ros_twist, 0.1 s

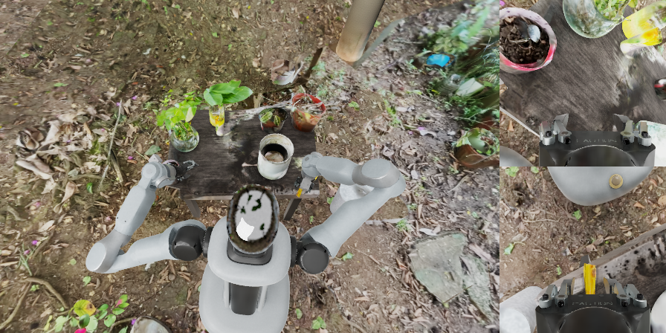R 404 -242 46, 0 0 -100, 33 94 0, 48. L 391 323 184, 50 -30 -82, 59 -57 57, 71. Camera -169 3 1377, 46 3 -89, 11 -99 2

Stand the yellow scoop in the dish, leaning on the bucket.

right_twist: {linear: {x: 0.002, y: -0.003, z: -0.052}, angular: {x: 0.00, y: 0.00, z: 0.00}}
right_gripper: {position: 0.048}
left_twist: {linear: {x: 0.000, y: 0.000, z: 0.000}, angular: {x: 0.00, y: 0.00, z: 0.00}}
left_gripper: {position: 0.070}
